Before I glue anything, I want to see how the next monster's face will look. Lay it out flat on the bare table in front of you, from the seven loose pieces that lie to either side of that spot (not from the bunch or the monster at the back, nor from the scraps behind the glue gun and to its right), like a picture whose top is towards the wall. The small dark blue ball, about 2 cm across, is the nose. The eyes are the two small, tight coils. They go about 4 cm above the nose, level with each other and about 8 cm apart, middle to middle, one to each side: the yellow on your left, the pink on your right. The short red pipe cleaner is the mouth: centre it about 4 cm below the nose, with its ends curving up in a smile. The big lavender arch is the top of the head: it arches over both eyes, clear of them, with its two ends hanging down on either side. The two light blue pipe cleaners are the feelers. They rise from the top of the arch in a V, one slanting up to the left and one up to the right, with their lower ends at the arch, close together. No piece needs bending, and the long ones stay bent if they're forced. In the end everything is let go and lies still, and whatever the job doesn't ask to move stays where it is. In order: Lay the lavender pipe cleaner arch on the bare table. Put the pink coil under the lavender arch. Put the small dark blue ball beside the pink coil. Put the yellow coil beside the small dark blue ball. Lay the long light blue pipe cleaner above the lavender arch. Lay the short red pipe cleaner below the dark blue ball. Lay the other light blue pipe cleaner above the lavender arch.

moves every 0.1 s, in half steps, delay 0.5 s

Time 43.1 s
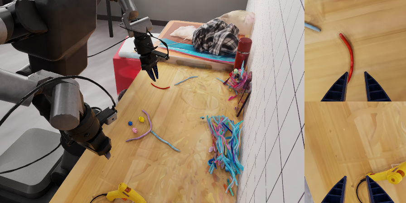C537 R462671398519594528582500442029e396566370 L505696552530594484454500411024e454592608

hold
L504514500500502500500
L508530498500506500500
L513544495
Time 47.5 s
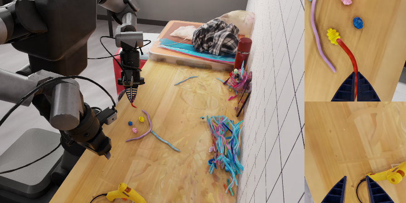C537 R462671398519594528582500442029e396566370 L475695499499594466400500504003e467618587

L496534498
L497524499
L500516500
L497510499
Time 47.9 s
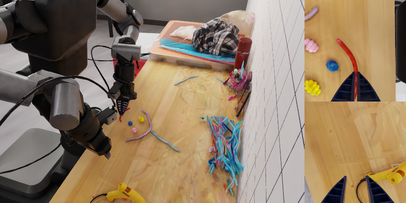C537 R462671398519594528582500442029e396566370 L465701484489594468406500533003e472627572

L497504499
L497502499
hold
hold
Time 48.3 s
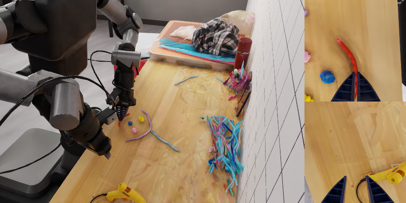C537 R462671398519594528582500442029e396566370 L465707483488594468407500536003e471629569

L497500499500500500522
L498500501500500500522
L500490504500500500516
L502480508
L508466514
